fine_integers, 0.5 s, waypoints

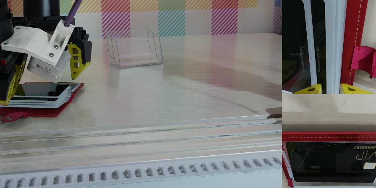R 219 126 33, -17 3 -98, -22 -97 1, 92. L 129 172 26, 32 -3 -95, -92 25 -32, 15. Camera -390 60 180, 94 -14 -30, -15 -99 -1
21887,12637,3257,-31031,3542,2754,9166,12911,17240,2611,-17637,22760,-3232,1516

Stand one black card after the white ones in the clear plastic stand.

20619,12619,4779,-30926,3859,3299,9282,12929,17167,2306,-17631,22753,-3313,1548
